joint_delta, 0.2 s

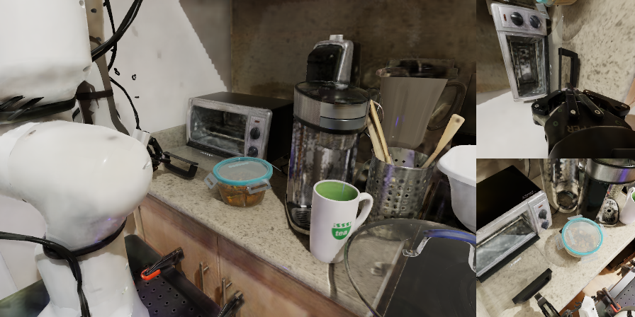R joints 21 6 41 -153 -107 123 63, 355 334 64, 89 2 -46, -46 -1 -89, 0. Camera -73 -379 410, 68 62 -39, 67 -74 -1

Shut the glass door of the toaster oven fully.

R499503504501500495503500
